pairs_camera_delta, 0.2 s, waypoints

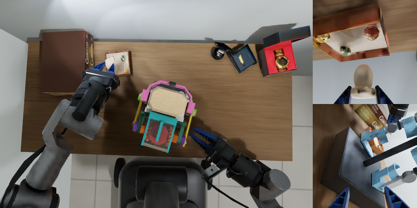R 135 102 756, -77 -55 32, 8 -59 -81, 39. L -174 -143 783, 15 -64 76, -98 -19 3, 25. Camera 858, -4 -6 -100

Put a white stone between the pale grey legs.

R: position x=+0 y=+0 z=+0 grip=+1 | L: position x=+5 y=+30 z=-10 rotation rx=-0.9 ry=-0.7 rz=+8.6 grip=-10
